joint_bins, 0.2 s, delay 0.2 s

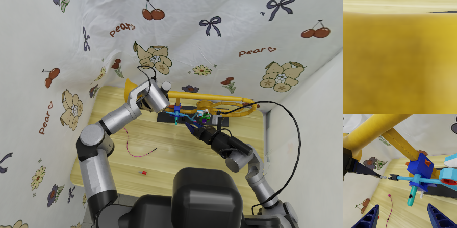R joints -20 -34 21 -117 -53 40 -60, 454 -16 246, 65 70 -31, 37 -64 -67, 60. L joints -82 46 -61 -76 65 89 42, 522 186 227, 30 15 -94, 2 -99 -16, 37. Camera 20 56 1292, 41 2 -91, 7 -100 1

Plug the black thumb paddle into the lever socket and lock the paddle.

128 128 128 128 128 128 128 146 124 120 128 143 131 130 131 0
